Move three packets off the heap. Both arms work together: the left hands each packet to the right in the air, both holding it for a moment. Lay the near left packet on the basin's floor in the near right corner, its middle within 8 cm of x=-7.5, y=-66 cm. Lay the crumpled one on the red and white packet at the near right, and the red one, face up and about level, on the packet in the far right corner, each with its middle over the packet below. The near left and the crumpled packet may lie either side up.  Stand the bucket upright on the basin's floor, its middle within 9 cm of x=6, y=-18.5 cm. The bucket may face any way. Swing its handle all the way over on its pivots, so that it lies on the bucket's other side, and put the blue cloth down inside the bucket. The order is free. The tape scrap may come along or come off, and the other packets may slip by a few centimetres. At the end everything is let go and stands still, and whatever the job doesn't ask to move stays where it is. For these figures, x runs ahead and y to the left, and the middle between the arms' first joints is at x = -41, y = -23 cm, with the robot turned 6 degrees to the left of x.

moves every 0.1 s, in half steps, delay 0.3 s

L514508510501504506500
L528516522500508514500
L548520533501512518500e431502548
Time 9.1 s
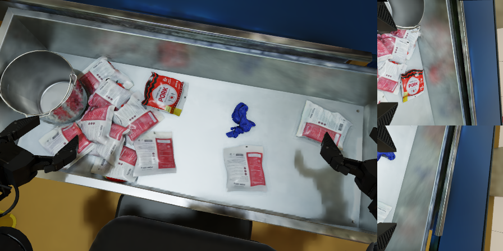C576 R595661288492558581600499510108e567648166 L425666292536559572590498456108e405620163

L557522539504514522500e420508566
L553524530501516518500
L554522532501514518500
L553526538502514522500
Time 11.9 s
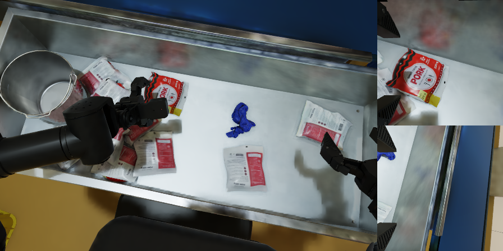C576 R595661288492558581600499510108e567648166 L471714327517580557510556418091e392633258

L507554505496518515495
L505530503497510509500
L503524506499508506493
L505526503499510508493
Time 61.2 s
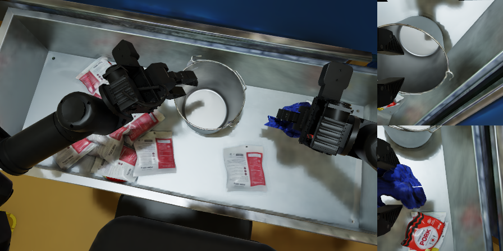C576 R575682299510594532595501470059e620608216 L502679321550582527573443538039e396639254

R458498517 L456502479
R456500517498494500500e482504539 L456506479
R451500520496494501500e475504549 L443510473
R435498527496492501500 L428516469
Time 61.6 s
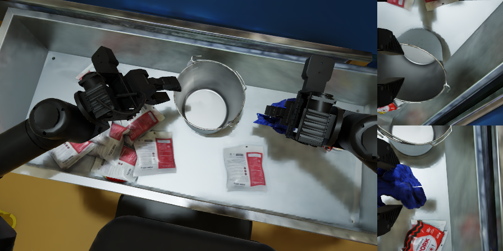C576 R566682302508595531597500474059e616612223 L491678317551582527573443538039e385632248

R460498519 L456512479e468466475
R456500517496494501500 L460516478495504507500e477472485
R445500521496492501500 L449518474494508511500
R433498525496490503500e466496554 L440520477494508515500
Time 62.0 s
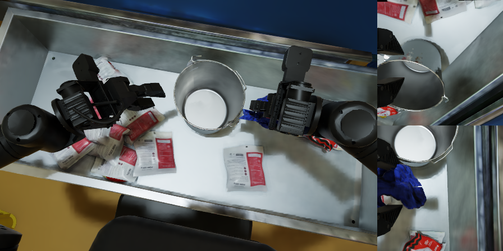C576 R557682306507596529598500478059e611614231 L480679313551582527573442537039e375622243

R437498524496490501500e465488556 L443522475493510517507
R438496528496492499500 L445526473491512522507
R437498524496492501500 L446526478492510524505
R435500525496490501500 L448530478491510522506
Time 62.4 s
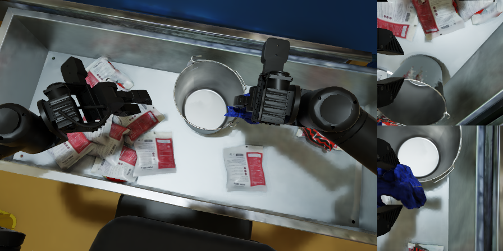C576 R544682310504597526599500484059e604616241 L469683308544587521580451535040e370613242

R433500527496490501500e452480554 L447534474492512524505
R437498524496492501500e458474551 L449532476491512522500
R455508524498494498500 L452534477491512522505
R459522521498494498500 L444542477490512526500e506516499
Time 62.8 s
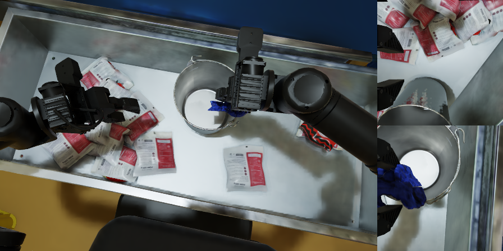C576 R531682315501597523600501491059e595615250 L458689304530594513590467530048e369609243

R464524514498494498500 L454538477491512522500
R478534512e477492518 L456538477491512520505
R487548510e484496513 L449542476490512524505
R499546506 L456538477491510520500
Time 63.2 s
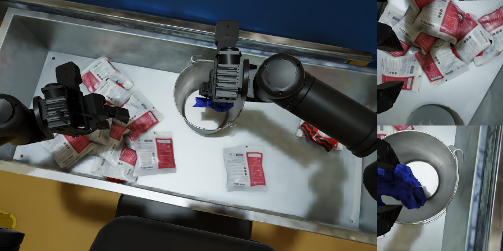C576 R522685319501598521600500495059e588613257 L448696299515599505596484523052e369610244

R496552503 L458538477491510520506
R498562502 L447542474490512524500
R502560498 L455538475491512520500
R502558500 L454538477491512522505
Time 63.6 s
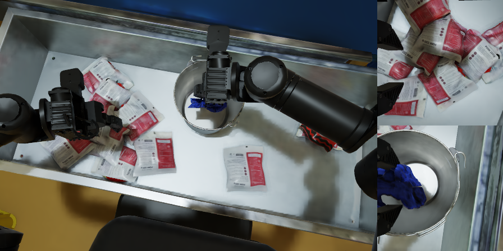C576 R520693321501598522600500495059e584614259 L438703295500600499599500515057e371613244

R500562502 L449542474490512524500
R500558500 L457538475491510520500
R500558498 L456536477491512522505e508508513
R500564502498500500507 L449540474490514524500e513510516
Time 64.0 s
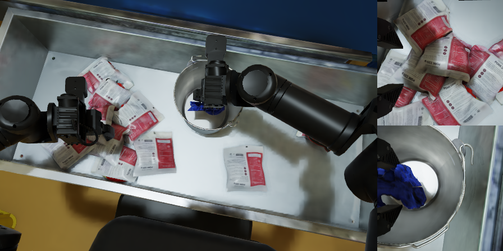C576 R520704321501598522600500495059e582617259 L429710291485599494599515507061e373617245

R502558498 L456536477491512522500
R504558497 L455538475491510522505
R500558500 L453538475491512522505
R502556500e470528493 L455536475491510520500
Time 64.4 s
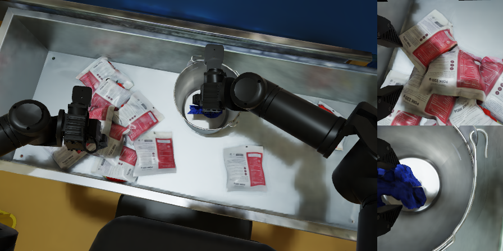C576 R520715322500598521600501495059e577620258 L420718286469595491595531497065e375620246

R500534498e481520493 L475522484494506511500e507500515
R497528496 L480518487495506509500e505496519
R496526501 L474516490496506513500
R502528500 L475518486496504513500
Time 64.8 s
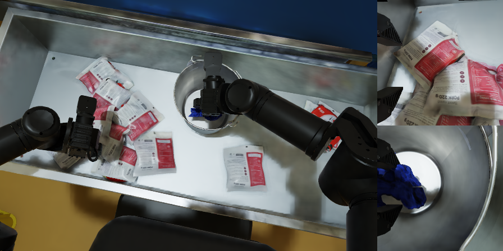C576 R521726322501598520600500495059e572624258 L411725282456589489589543488070e378624247

R500524498 L484514488495504509500
R500520500 L484512490495504507500e504496513
R500516498 L487510494497504505500e503492516
R500514498 L487506494499502504500
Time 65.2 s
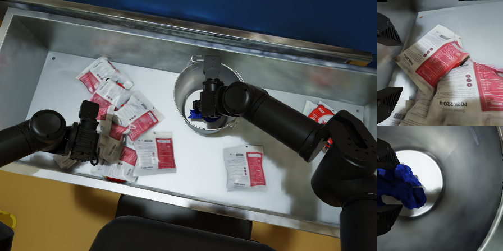C576 R520730323500598521600501495059e570625257 L407728280449585489586549485070e379624249

R500512500 L487506494499502504500
R500512500 L489506494497502505500
R500512498 L491506493497502505500
R500512498 L493506495e502494514
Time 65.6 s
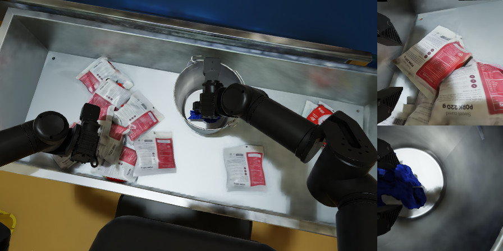C576 R520733323501598520600500495059e568626257 L405730279446584489584552482070e380624251

R500506498 L495504495e500492514
L494500499
hold
hold
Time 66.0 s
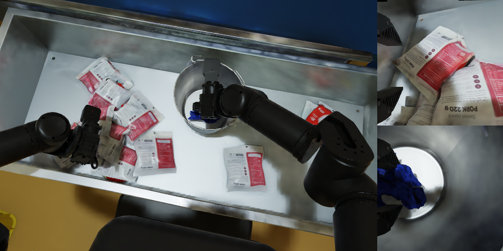C576 R520735323501598520600500495059e567626257 L404731279445583488583553481070e380624252

L497500496
L497500496
hold
hold
hold
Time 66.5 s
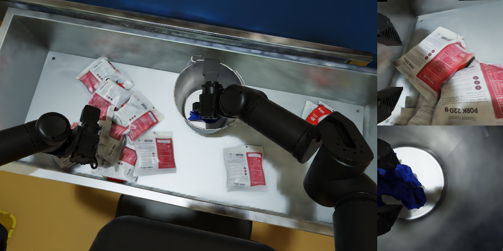C576 R520735323501598520600500495059e567626257 L404731279444582488583553481070e380624252

hold
R500500500500500500490 L498514498
L497526496499500496500
R500500500500500500519 L499534494499500492500
R500500500500500500523 L497534492499498494500
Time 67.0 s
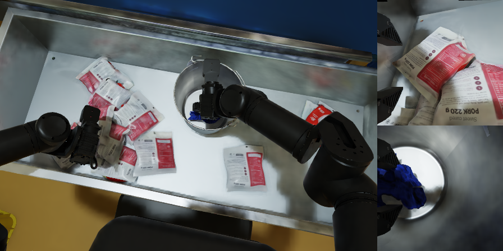C576 R520735323501598520600500495057e567627257 L403732279444582488583553481070e380624252

R500500500500500500520 L489530496
R500500500500500500508 L484528499
R500482498 L479518506
R500464498 L477508508e500490510
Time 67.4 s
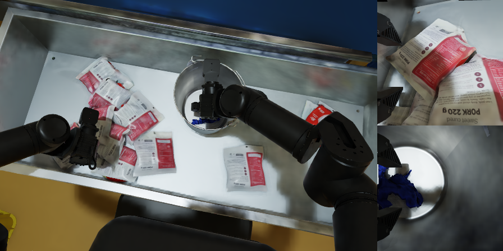C576 R520735323501598520600500495074e567626257 L402738278448585487585549482070e381625252

R496446501 L474502516504502499500e493484509
R494438503 L467500524508500499500
R494436503 L476500528512500500500
R496436503 L487500533516500499500
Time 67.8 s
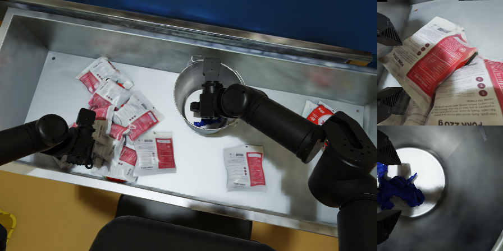C576 R520731322501598520600499495076e570626257 L399741279448585487585549481070e381624253

R496434501 L497500533518500497500
R496434501 L497500531518500499500
R494436503e517496495 L502500540516500499500
R496436503e515496495 L508500547514500498500
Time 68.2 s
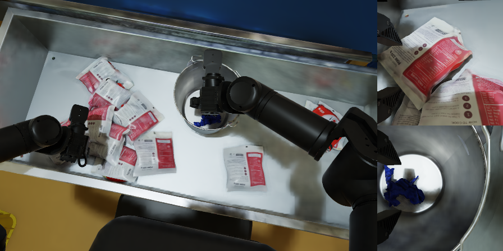C576 R520717321501598520600499495076e576622257 L394741286449586497586550487070e379622252

R494438499 L491502542509500503500
R496436499 L473502531505500505500
R496434503 L470502527501504508500
R494434501 L475500530502508510500
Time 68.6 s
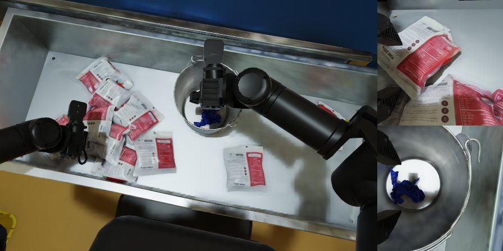C576 R520706321501598520600500495076e579621257 L394741293449586504586551491070e379622252

R496460503 L489500520501506506500
R496464503 L490502516501506506500
R500462500 L489502518501506506500
R496458503e512470510 L489500518501506506500
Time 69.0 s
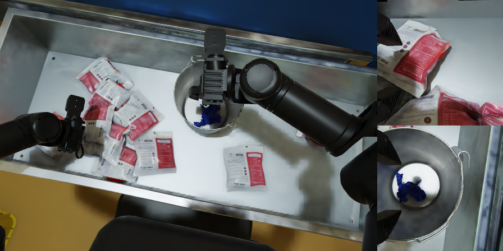C576 R519695320501598520600500495076e582618258 L389741298445583507583555489070e380623254

R499474504e510470511 L492500511
R501480504 L495500509501502506500
R500482500 L494500511502502510500
R498480500 L496498513502502510500
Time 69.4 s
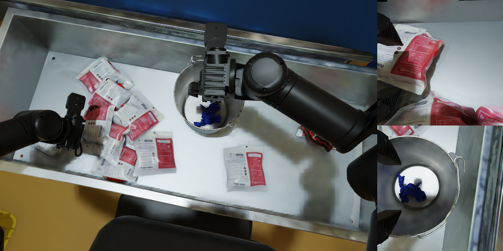C576 R519687320501598520600500495076e583614259 L387741301442581510580558486070e382624255

R498482502e510472509 L496498511501502508500
R498482502e510468511 L495498509
R505484503 L495500507501502504500
R502488500 L495500507501502506500
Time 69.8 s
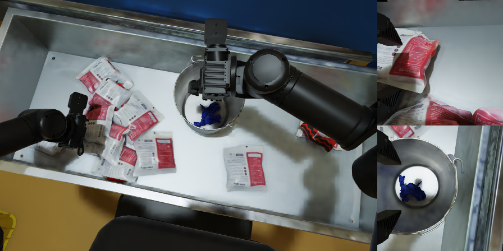C576 R518685320500598520600501495076e584611260 L385741304438577511576563486070e384625256

R500488500 L497500507501500506500
R498488500e505474507 L499500506501500506500
R498492502e505476507 L499498504
R503496504
